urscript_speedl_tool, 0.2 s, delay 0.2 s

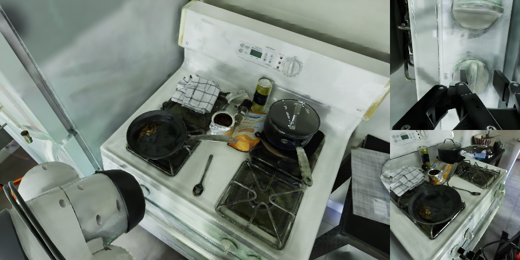R -261 861 381, 52 23 82, -13 97 -19, 40. Camera 797, 0 81 59, 100 -1 0

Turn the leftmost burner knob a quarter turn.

speedl(in_tool([0.000, 0.000, 0.000, 0.00, 0.00, 0.00]), a=5)
rq_move(140)
